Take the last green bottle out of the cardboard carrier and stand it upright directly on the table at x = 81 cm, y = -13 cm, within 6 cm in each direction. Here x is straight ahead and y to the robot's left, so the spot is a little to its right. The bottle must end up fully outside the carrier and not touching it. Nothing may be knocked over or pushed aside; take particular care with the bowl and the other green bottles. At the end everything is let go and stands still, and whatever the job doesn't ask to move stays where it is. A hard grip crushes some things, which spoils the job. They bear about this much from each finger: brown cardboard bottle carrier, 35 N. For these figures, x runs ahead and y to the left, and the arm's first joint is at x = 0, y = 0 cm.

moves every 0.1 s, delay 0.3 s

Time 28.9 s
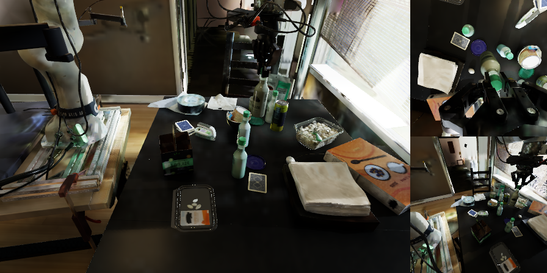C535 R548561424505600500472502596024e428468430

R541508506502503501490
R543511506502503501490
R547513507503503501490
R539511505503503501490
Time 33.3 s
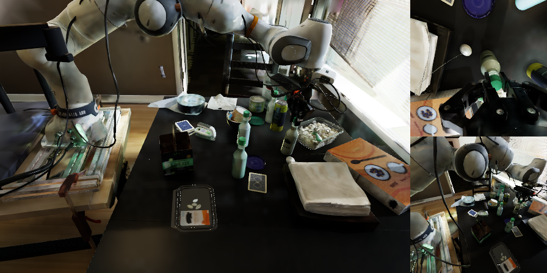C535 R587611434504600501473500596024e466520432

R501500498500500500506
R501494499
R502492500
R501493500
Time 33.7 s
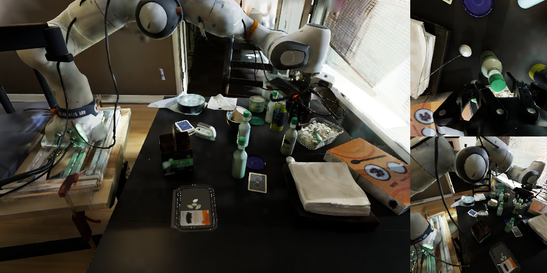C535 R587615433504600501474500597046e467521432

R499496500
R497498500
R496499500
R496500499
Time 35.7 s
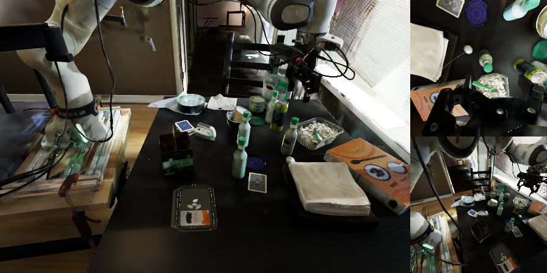C535 R581586432504600503474498596088e459501432

R499499497
R501500497
R502501497
R502502498
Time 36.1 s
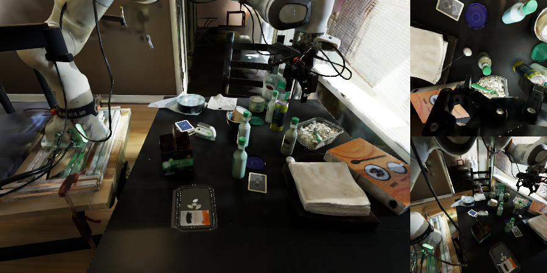C535 R579585433504600502474499596088e458499432

R502502499
R502501500
R502501501
R502500501
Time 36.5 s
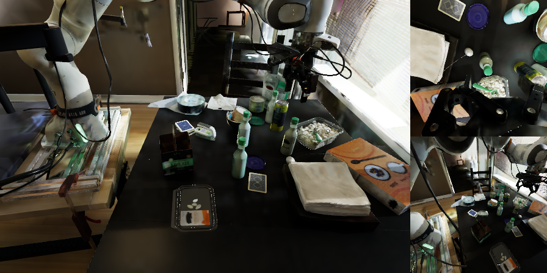C535 R579585432504600501473500596088e458498432

R502500501
R502500500
R502500500
R502500500
R502500500
R502500500
R502500500
R502500500
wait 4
R501502500
hold
hold
hold
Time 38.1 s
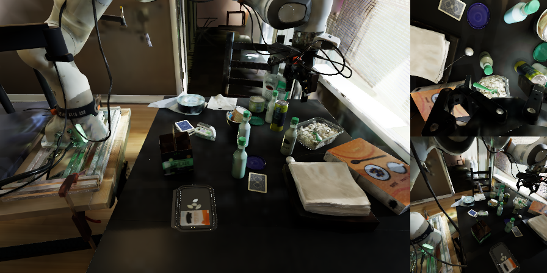C535 R580585432505600501474500596088e458498432

hold
hold
hold
hold
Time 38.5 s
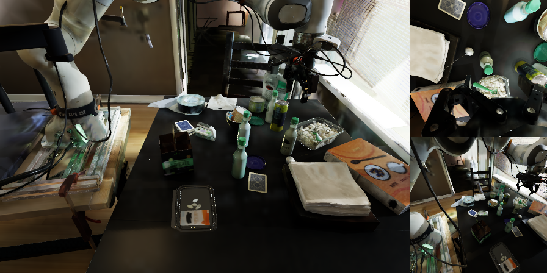C535 R580586432505600501473500596088e458499432

hold
hold
hold
hold
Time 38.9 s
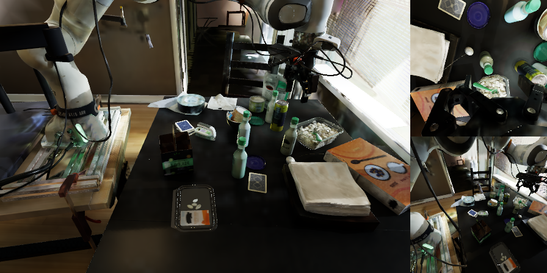C535 R580586432505600501473500596088e458499432

hold
hold
hold
hold
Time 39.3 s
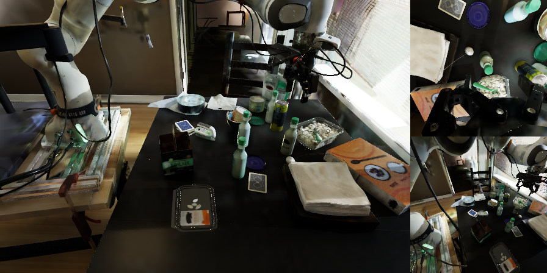C535 R580586432505600501474500596088e458499432

hold
hold
hold
hold
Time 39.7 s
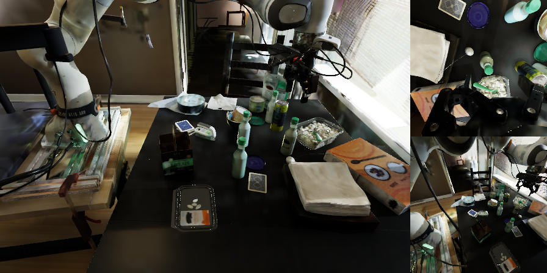C535 R580586432505600501474500596088e458499432

done
